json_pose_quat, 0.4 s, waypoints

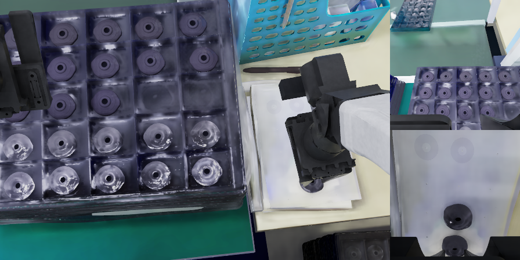R 225 -193 58, 3 0 -100, 8 -100 0, 28. L 337 211 334, 77 1 -64, -1 -100 -3, 73. Camera 97 19 848, 29 -3 -96, -11 -99 0
{"right": {"position": [0.225, -0.193, 0.058], "rotation": [0.000, -0.999, -0.038, -0.017], "gripper": 0.028}, "left": {"position": [0.337, 0.211, 0.334], "rotation": [0.010, -0.906, 0.009, -0.423], "gripper": 0.073}}

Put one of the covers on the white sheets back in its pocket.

{"right": {"position": [0.226, -0.193, 0.075], "rotation": [0.000, -0.999, -0.038, -0.016], "gripper": 0.026}, "left": {"position": [0.337, 0.211, 0.333]}}
